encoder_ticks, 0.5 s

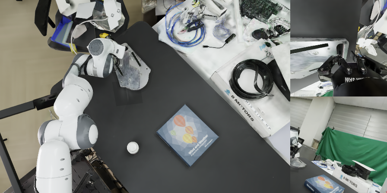R joints 51 78 -17 -54 14 158 54, 663 566 29, 41 22 -89, 18 93 32, 44. Camera 352 -33 1354, 18 21 -96, 76 -65 0
2631,2934,1859,1429,2211,3840,2659,44

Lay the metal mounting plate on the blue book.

2625,2895,1872,1345,2212,3888,2630,44
